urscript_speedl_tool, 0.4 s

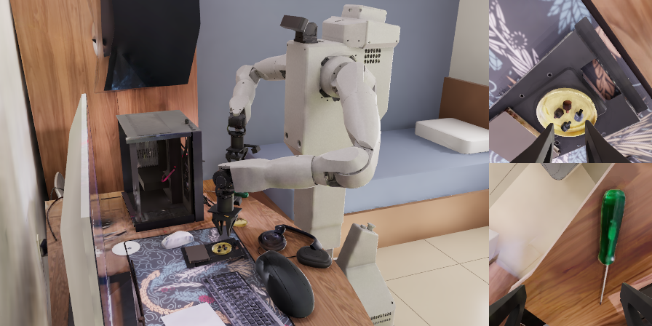R -33 761 2053, 0 100 0, -35 0 -94, 79. L -68 812 1510, -1 100 -1, 93 1 -37, 26. Camera 883, 0 34 94, 100 0 0

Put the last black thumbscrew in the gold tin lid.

speedl(in_tool([0.000, 0.000, 0.000, 0.00, 0.00, 0.00]), a=5) # right
rq_move(27) # right
speedl(in_tool([0.004, 0.135, -0.155, 0.00, 0.02, 0.00]), a=5) # left
rq_move(28) # left
